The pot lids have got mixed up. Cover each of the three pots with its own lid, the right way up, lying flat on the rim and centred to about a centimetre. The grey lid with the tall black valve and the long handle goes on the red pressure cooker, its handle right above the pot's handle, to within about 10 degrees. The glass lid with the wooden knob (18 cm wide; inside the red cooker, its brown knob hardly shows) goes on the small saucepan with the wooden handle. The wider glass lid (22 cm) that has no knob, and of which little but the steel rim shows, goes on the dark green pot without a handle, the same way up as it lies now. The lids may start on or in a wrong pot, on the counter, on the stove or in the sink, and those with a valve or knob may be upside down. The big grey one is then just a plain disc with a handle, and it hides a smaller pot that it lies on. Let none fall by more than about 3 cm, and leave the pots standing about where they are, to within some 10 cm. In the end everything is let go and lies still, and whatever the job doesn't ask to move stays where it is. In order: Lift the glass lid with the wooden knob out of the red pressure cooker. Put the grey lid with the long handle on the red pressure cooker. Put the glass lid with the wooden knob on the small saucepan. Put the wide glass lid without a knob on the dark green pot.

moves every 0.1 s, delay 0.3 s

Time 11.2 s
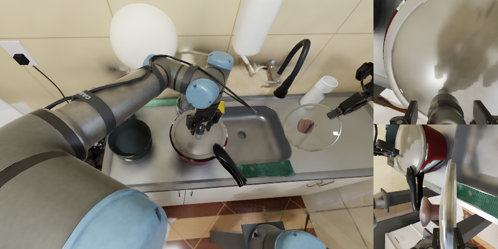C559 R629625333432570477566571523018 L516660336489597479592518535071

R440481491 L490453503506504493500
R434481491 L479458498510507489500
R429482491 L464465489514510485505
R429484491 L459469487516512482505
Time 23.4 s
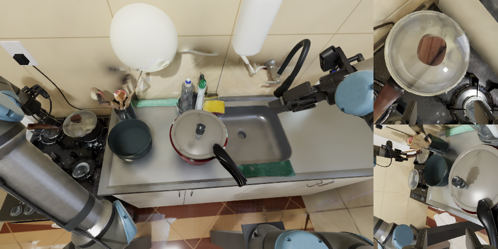C559 R561599322425566504565573523047 L340689361524597506580484442070

L464507441503478481492
L465509441503478481495
L466510440503477481493
L466510440503477480500
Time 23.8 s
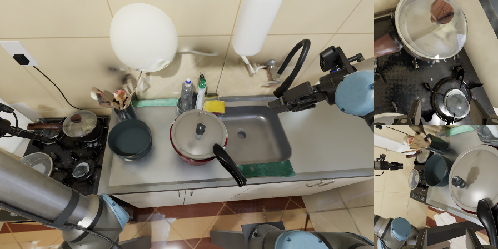C559 R561599322425566504565573523047 L327690340543588519587465466061

L467509439503478480495
L468509439503478481500
L469510439503478482495
L468511439503477481500
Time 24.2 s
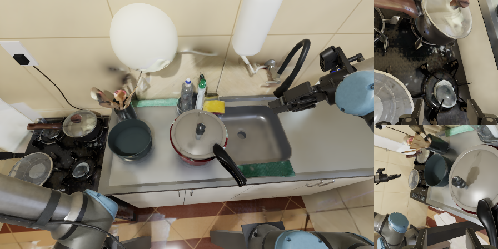C559 R561599322425566504565573523047 L315693318555575537582444489054

L468514442503477481495
L467517445503477481500
L468524452503478481500
L466529457503478481500
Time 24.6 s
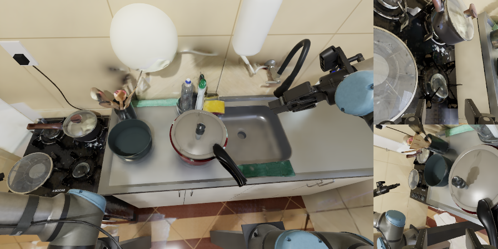C559 R561599322425566504565573523047 L303697296558559556567426508049

L466539468503478481500
L465546475502477481500
L468551485502479482500
L471551490502481484500
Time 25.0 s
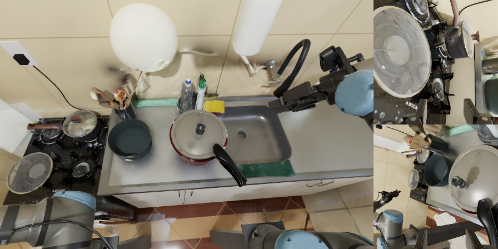C559 R561599322425566504565573523047 L292706278552543574542412521047

L480543498502487489500
L488535502501491493500
L497524505501497497500
L500518506
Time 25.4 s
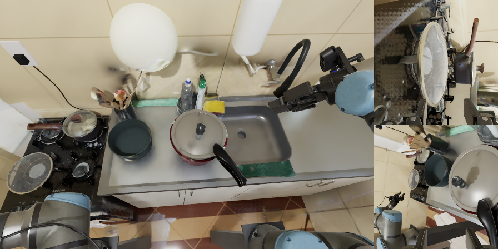C559 R561599322425566504565573523047 L281724273539530587516405526047

L501509504
L501504502
L500500500
hold
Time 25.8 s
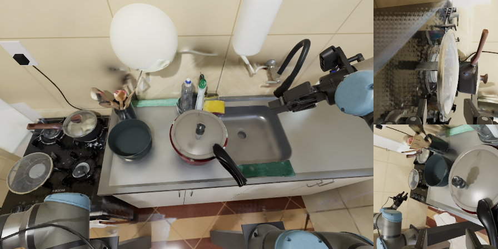C559 R561599322425566504565573523047 L279733274537527589510404526047

L503501506
L505502512
L511504523499499500495
L513505529499499501495
L513505530500499501494
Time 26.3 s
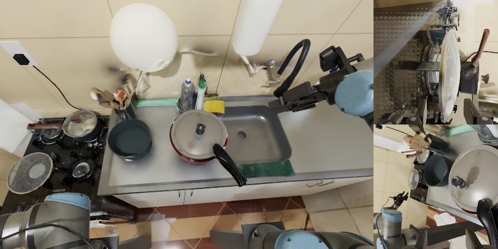C559 R561599322425566504565573523047 L280734275536527589510404525047

L510505526
L509505523
L510507524
L508506520
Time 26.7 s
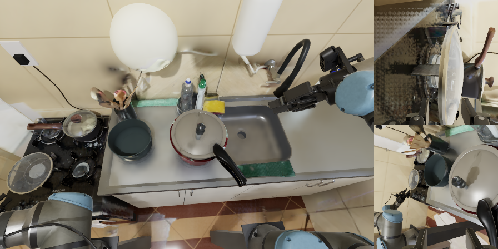C559 R561599322425566504565573523047 L284736285535528589510404526042

L507505516
L504503508
L502502504
L500500500500500500460
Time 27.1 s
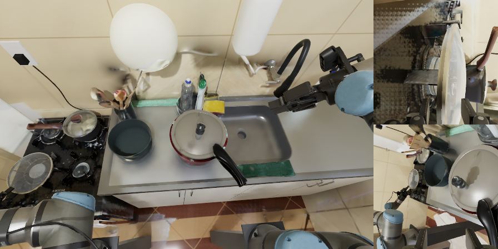C559 R561599322425566504565573523047 L287738293535528589511404526041

L500500500500500500460
L500500500500500500460
L500500500500500500475
L500500500
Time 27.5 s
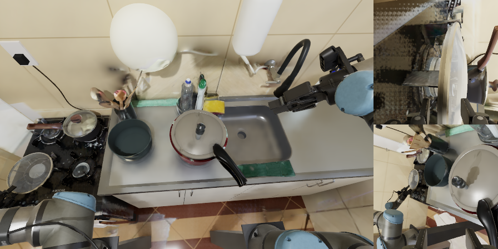C559 R561599322425566504565573523047 L288739294535528589511404526033

L500500500
hold
L501499500500500500514
L500498500
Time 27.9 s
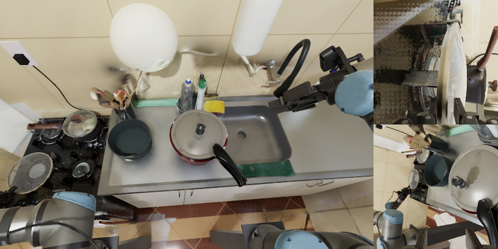C559 R561599322425566504565573523047 L288739294535528589510404526023

L500497500
L499497500500500500493
L499497499500500500486
L499497500500500500487
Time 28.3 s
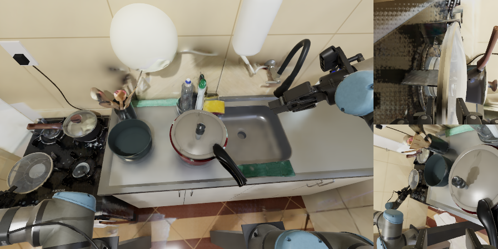C559 R561599322425566504565573523047 L288739294535528589510404526033

L499498500
L498498500
hold
hold
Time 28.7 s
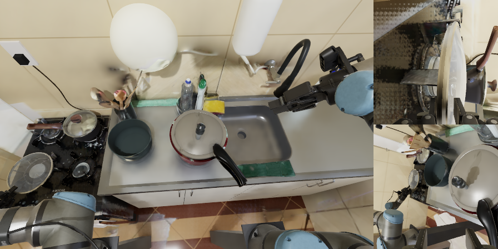C559 R561599322425566504565573523047 L288738294535527590510404526023

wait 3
L500499500501500500478
L500498500502500499478
L500497500503500499478
L501498500503500499490
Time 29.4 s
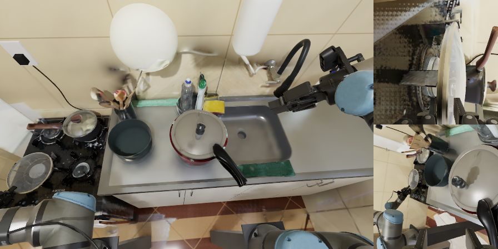C559 R561599322425566504565573523047 L288738294535527590510404526023

L502497500505500498490
L501495500507500496490
L501492499510500495490
L501491499511500495490
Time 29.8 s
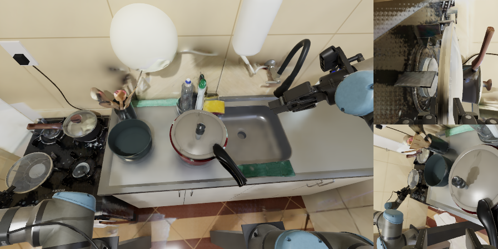C559 R561599322425566504565573523047 L288736294536524590509403522021

L501492499511500496482
L501493500510500496483
L501494500508499496484
L501495500506499497485
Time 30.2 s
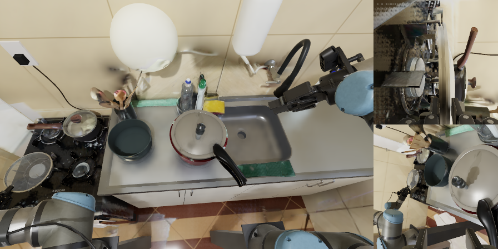C559 R561599322425566504565573523047 L288732294537511592504401510017

L501499500503500498490
L501501500
L502503500
L502502500
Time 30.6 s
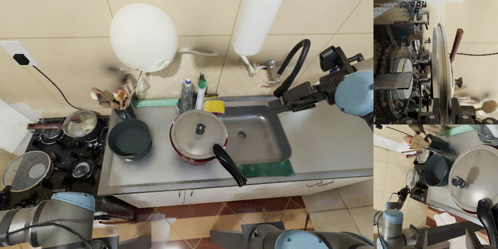C559 R561599322425566504565573523047 L288730294536501593501400501016

L502502500
L502502500
hold
hold
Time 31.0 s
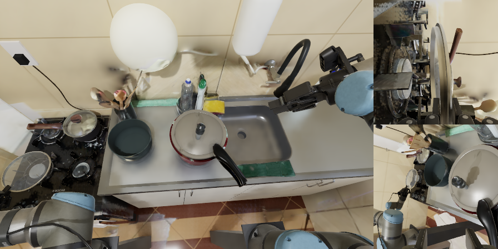C559 R561599322425566504565573523047 L288730294537500593500400500016

hold
hold
L500492500
L500483500
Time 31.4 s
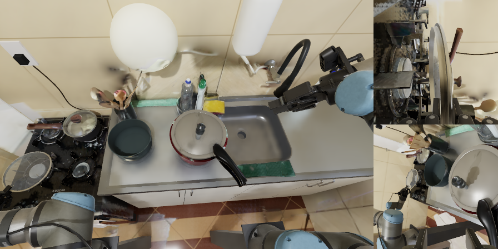C559 R561599322425566504565573523047 L288730294537500593500400500016

L505469500
L510461500500502500490
L526457500501505500490
L537458500501507500490
L549460502501508499490
L550462502501509499490
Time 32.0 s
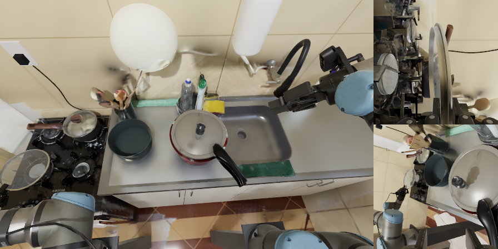C559 R561599322425566504565573523047 L292720295538500592499400500016

L552464502501509500490
L552464501501509500490
L553465502501509500490
L553465502501510499490
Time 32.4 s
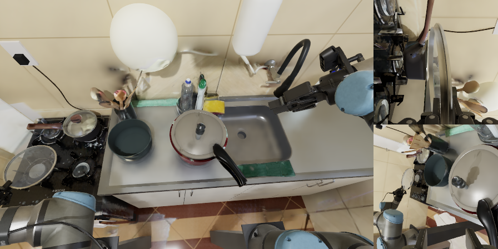C559 R561599322425566504565573523047 L309706295548497588497400499016

L554466503501510499490
L554467503501509499490
L555470505501509500490
L556472505501509500490
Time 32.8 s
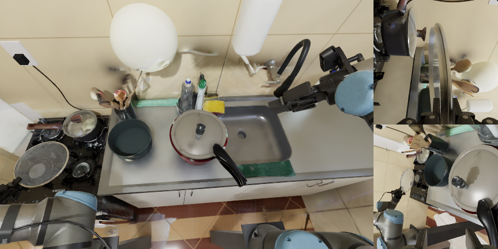C559 R561599322425566504565573523047 L329694296558496582496400498016

L558476507501510500490
L558478508501509499490
L559483510501509499490
L560486511501509499490
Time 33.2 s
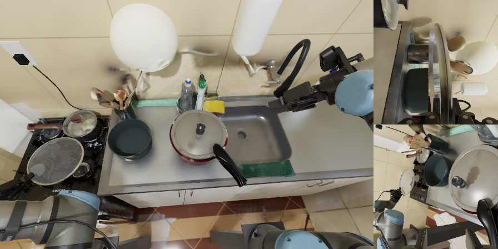C559 R561599322425566504565573522047 L349683298567494574494400497016

L560490514501510500490
L559491516501510500490
L554493521501509499490
L551494526501509499490
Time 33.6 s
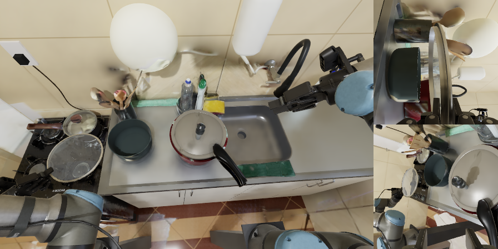C559 R561599322425566504565573522047 L371678302575492566492400496016

L544496536501509499490
L540497542502509499490
L533500548502509499490
L531503550501508499490
